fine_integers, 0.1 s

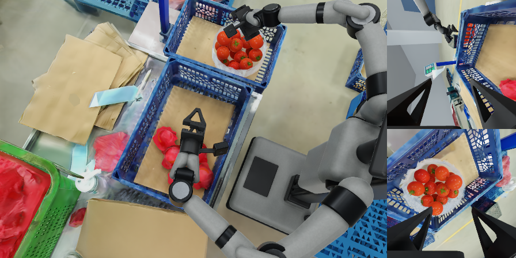R 482 -424 294, 29 -13 -95, 79 -53 31, 83. L 468 78 521, 21 -91 -36, -7 35 -93, 82. Camera 366 327 1448, 10 -23 -97, -92 -40 0
48239,-42388,29387,25257,13667,2841,8333,46751,7771,52060,-2699,24704,-16950,8186

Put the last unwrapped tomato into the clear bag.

47679,-42529,29115,25411,13637,2660,8416,46762,7761,52037,-2710,24698,-16957,8360
